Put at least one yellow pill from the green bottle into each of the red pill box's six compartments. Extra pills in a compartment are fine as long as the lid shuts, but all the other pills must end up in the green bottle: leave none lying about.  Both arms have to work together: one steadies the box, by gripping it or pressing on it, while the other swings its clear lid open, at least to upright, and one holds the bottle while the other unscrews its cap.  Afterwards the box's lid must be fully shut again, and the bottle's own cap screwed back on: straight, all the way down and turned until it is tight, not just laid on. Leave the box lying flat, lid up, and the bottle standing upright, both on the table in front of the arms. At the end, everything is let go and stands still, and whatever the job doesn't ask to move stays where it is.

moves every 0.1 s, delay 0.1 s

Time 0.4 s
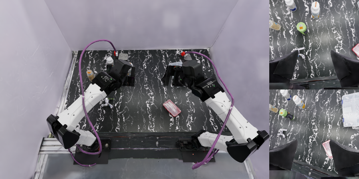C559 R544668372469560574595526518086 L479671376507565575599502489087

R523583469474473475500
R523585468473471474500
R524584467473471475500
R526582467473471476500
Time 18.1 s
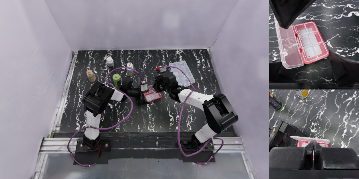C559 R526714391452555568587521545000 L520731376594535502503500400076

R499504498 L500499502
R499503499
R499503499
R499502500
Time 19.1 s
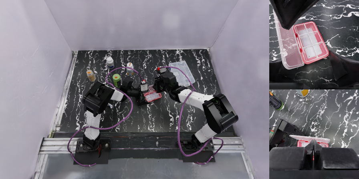C559 R526715391451555568587521545000 L520731376594535501502498400081

R506483482 L497500504
R508473474502497502500 L491499504
R510468469504493503500 L485499504
R510466461508486506540 L474493503
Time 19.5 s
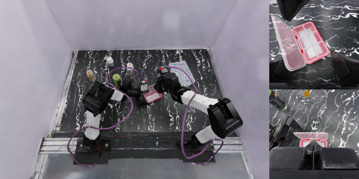C559 R528709387450552569586522546000 L520731375594535500502497400086

R508466455511478507540 L463488503
R508462450515471510540 L454475508500494504500
R505455446519465512540 L451462514501491506500
R502450442523460514538 L452445522499485511495
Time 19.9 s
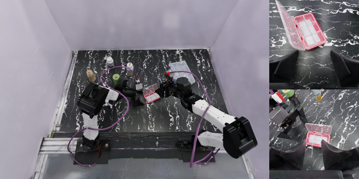C559 R532698375434539564575522563048 L509729374592538501506489401086

R499446439525457515523 L453435529498481515495
R498449439524458515500 L451434539496474521495
R497453440523459513500 L447439542493470525500
R496464448518465511500 L441456539488466529500
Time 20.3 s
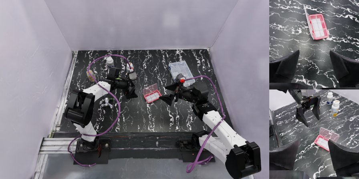C559 R535684362414517548551514585078 L498713380587548512522485404082

R497472456514470508500 L437468536485464531500
R497484470508479505500 L434482535485463532500
R498492480503487503500 L432494536485462534500
R498497488499493501500 L435508534486465532500
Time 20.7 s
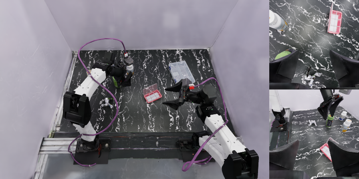C559 R534673350402501522522499598078 L482698392562573529558483420081

R499501493497497501500 L438512532489468530500
R500502496496499500500 L450510527494475524500
R500502497496499500500 L459506524499481519500
R500503498496500500500 L473500521503488513500
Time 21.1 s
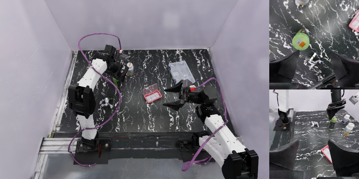C559 R534672348402499517517497598078 L468702398532591527581489442081

R501503499496500500500 L482495520506493508500
R501503500496501500500 L488492521508496505500
R501503500 L491491522509498504500
R500503500 L492491522509499503500
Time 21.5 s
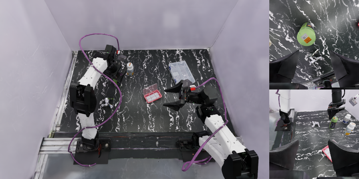C559 R534673348401499517517499599078 L464704397523594525585493448081

R500503501 L493491523510499502500
R500502501 L494493521509499501500
L496496517507500501500
L499496512505501501500
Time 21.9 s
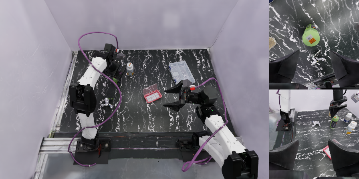C559 R534673347401500517517501599078 L463702400521593530586497450081

L501497507504502500500
L502499503
hold
L501501497
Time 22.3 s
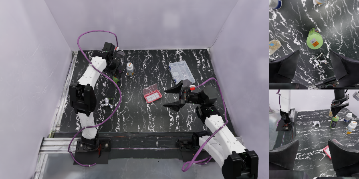C559 R534673347401500517517501599078 L462701404520592534586500449081

L501502496
L501502495
L501502495
L501501496
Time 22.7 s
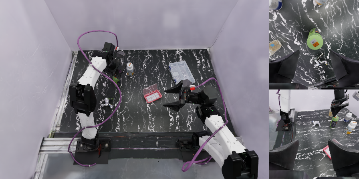C559 R534673347402500517517501598078 L462702404520592534586500449081

L501498498
L501497499
L501497499
L502500500
L503504502
L504511505
L505517508
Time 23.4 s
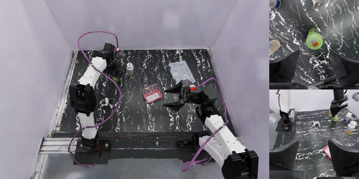C559 R534673348402500517517501598078 L462703403520592533586500449081

L505522511
L506525512
L505524510
L504522508
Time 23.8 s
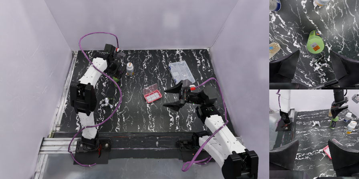C559 R534673348402500517517501598078 L463706405521591535586500449081

L503515505498499500486
L503512504499499500486
L503511503498499500490
L503511502
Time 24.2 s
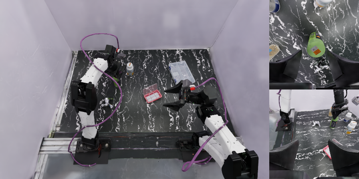C559 R534673348402500517517501598078 L463708406521591535586500449068

L502511502
L502510502
L502509501
L502505501
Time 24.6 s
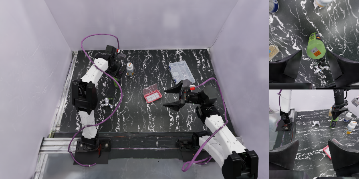C559 R534673348402500517517501598078 L463710406521592533586500449068

L501500502500499500460
L501498502501499500460
L500498501501500500460
L500498502501500500460
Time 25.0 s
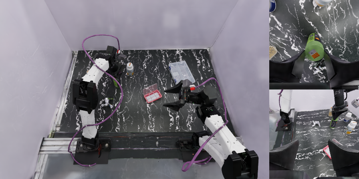C559 R534673348402500517517501598078 L464711406521592533586499449048

L500498502501500500460
L500498501501500500460
L500498501
L500498501
L499498501
L499498501
L499498500
hold
L499498500
L499498500
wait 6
L500493500
L500488500
L505475495501502498490
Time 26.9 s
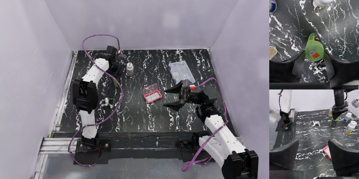C559 R534673348402500517517501598078 L464711407521592533586499449048

L509465488501505495490
L519456472502511489490
L530448458503517483490
L544444443506523476490
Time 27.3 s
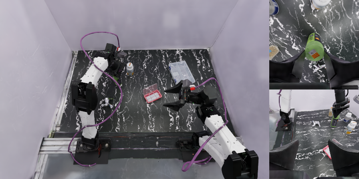C559 R534673348402500517517501598078 L466703405526590535584497446048

L553448431506528471490
L558456427505532469490
L561458430506533467490
R496500501 L562458434507534465490
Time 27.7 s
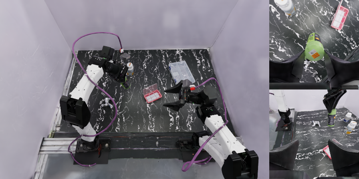C559 R534673348402500517517501598078 L478687386554578532567483428048

R493500501 L562457434507534464490
R489500503 L561454435508533464490
R486498503 L559453437508532465490
R488497504 L549458446506528469490
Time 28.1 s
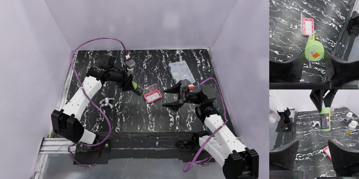C559 R533674348402500517517502598078 L493678369578559519541474413048

R491495504 L540464455505524474490
R495493504504501500500 L527475471502516481490
R497492503504501500500 L518484481500511487490
R498492502504500500500 L510490490499507492490
